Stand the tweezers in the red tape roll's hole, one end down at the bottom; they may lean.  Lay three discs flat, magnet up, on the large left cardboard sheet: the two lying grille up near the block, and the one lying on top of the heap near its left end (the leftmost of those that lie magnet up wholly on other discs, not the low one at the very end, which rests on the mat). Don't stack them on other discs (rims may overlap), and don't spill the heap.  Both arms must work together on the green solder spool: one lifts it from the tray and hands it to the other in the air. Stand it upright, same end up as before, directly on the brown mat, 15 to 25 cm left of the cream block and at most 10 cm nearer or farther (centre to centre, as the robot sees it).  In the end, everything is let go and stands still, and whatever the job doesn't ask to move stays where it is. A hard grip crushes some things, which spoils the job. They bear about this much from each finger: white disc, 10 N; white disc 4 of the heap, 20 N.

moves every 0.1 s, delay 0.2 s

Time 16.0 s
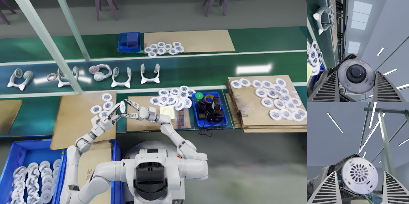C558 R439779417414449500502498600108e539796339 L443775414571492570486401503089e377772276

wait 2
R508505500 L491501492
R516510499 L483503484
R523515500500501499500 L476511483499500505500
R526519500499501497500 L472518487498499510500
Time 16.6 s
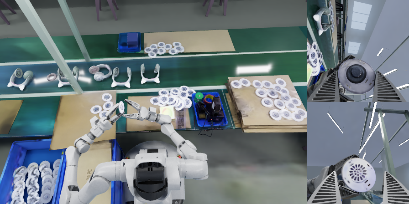C558 R441780417414449500502498600109e540797339 L441775412570492571486401503089e377771274

R526519501499501497500e520503497 L472519489497499511500
R525519506498502494500 L473522493497498512500
R524521511498502489500 L473524497497498515500
R520518508498501490500 L479519498497499512500
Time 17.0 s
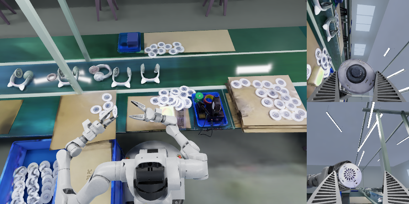C558 R452786419413451503504499600109e546797338 L429780408569502573498400505089e375765270

R516518507497501490500 L478518499497499512500
R516519510496502488500 L473522499497498515500
R514517508497502489500e535494497 L478518499498498512500e494484497
R514517508497502489500 L479519499498499512500e494483498
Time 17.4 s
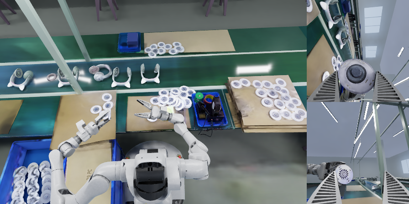C558 R461791425407464508508500600109e559797338 L418788408564518574517402509089e374760269

R518515514497503489500 L473522500497498515500
R515514510498502490500 L476517500498498512500
R514515510498502489500 L476518500498498512500
R516516513497502488500 L472520500497497514500
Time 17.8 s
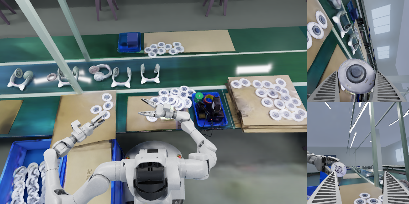C558 R467797431403478513513503599109e571794337 L408796408557532575535407513089e372755268

R515514511497502490500 L477517500497498512500
R515514511497502489500 L477517500498498512500
R517516513497502488500 L472519500498498515500
R515514511498502490500 L477515500498498512500e498491498
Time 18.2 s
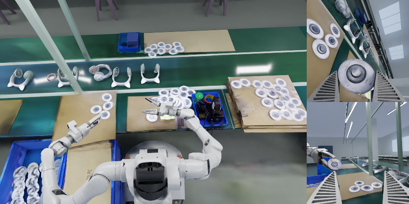C558 R474802436402492517517504599109e579790338 L398803408548544576550415518089e371753267

R515514511498503489500 L477516501498498512500e498491499
R517516513497503488500 L472520500497498515500
R516514511498502490500 L477515501498498512500
R515515511498502489500 L477515501498498512500
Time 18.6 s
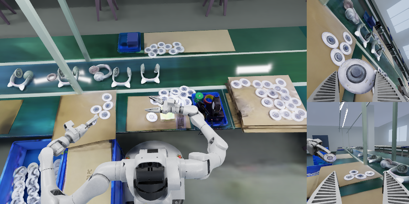C558 R481807442402507521521504598109e586786339 L387811408536555575565427523089e371750266

R517518513497503487500 L472519501498497515500
R515515511497502489500 L476515501498498513500
R516515511497502490500 L477515500498498512500
R518517513497503488500 L472518501498498514500
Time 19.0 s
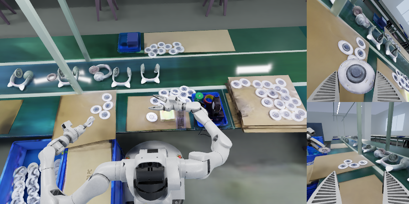C558 R488812448406521525526504596109e591781341 L376818408522563574576442527089e370750266

R515515511497502489500 L478516501498498512500
R515514511497502490496 L477516501498498512500
R518516513497503488500 L473519500498498514500
R517515512498503489500 L477515500498498512500
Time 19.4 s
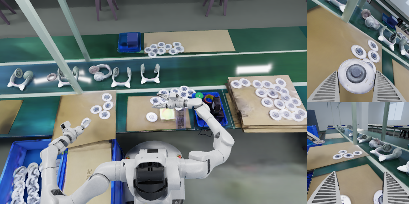C558 R495817454410535527530503595108e593776344 L365825408507568573585457532089e370749267

R516513512498502490500 L478515501498498512500
R519517513497503488500 L473518501498498515500
R516514512497503490500 L477515501498498512500
R516513512497502490500e494496511 L477514502498498512500
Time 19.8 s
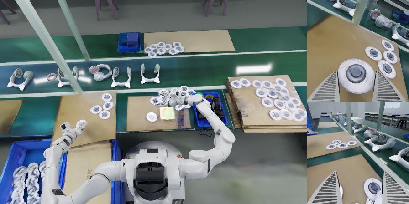C558 R502822459418549529534501594105e593773348 L353833408491571570590475536089e370750268

R519516514497503488500 L472517502498497514500
R515511513498503490500 L476513502499498512500
R516512513498503490500 L480514503499498510500
R518515513497503489500 L483517502499498508500
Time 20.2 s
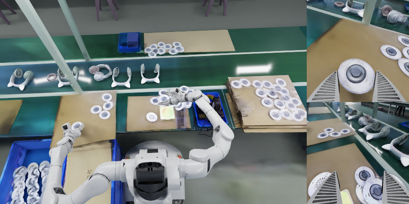C558 R510827465427561531538499592105e591770352 L343840408476570567592493540089e369751270

R516513513498503490500 L485515503499499507500
R509507507499501494500 L490507502500499504500
R508507505498501495500 L496504502e502507501
R510510505498501495500 L498506501
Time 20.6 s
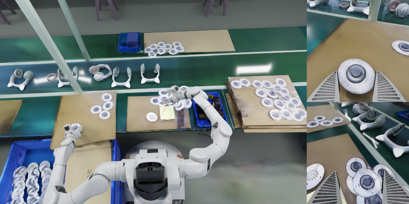C558 R516831470436570532541496591105e589767357 L337846408468569565591504541089e369752273

R508509505499501495500 L499508500
R507508504499501495500 L499506500
R506507503499501496500 L499504500
R506506503499501496500 L500504500
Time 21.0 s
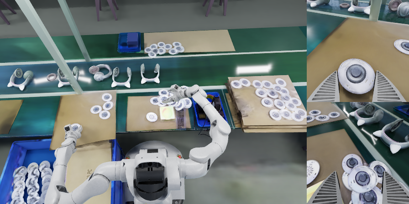C558 R519833472441574532543495590105e587766359 L336849408467568565591504542089e369754274

R506507502499501496500 L500504500
R506507502499501497500 L500504500
R507507502499501497500 L499504500
R505507501499500497500 L499503500
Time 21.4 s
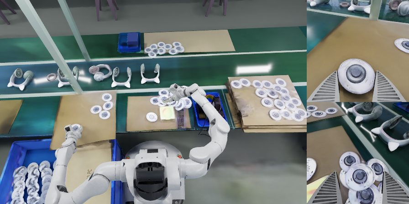C558 R520834474444576532543494590105e586765361 L336850408467568565591504542089e369755274

R503505499 L499502500500500500512
R502504499 L500501500500500500512
R502504498 L500501500500500501508
R502505498
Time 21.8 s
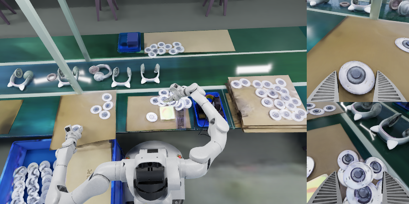C558 R521835475445577532544494590105e585765362 L336851408467568565591504542096e369755274

R501505498
R501503498
R500502499
hold
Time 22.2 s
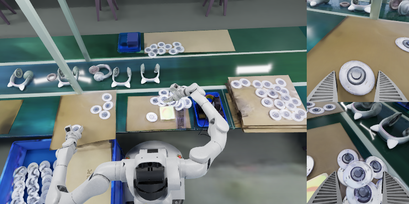C558 R522835475446578532544494590105e585765362 L336851408466568565591505542100e369755274

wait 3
R495509502 L500490501
R491519505 L501481501
R489523506 L503474494
R490523505 L506474489
R492520504 L507479487
